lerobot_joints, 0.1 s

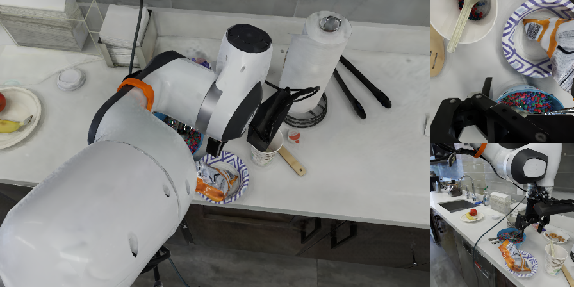R joints -32 10 9 -115 5 125 -87, 542 -220 166, 3 7 -100, -86 50 1, 88. Camera 167 -207 873, 46 2 -89, 2 -100 -1
{"j1.pos": -32.0, "j2.pos": 9.7, "j3.pos": 8.5, "j4.pos": -115.1, "j5.pos": 4.7, "j6.pos": 124.7, "j7.pos": -86.6, "grip.pos": 100}

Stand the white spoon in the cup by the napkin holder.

{"j1.pos": -31.5, "j2.pos": 16.6, "j3.pos": 7.1, "j4.pos": -104.8, "j5.pos": 1.0, "j6.pos": 121.1, "j7.pos": -78.4, "grip.pos": 100}
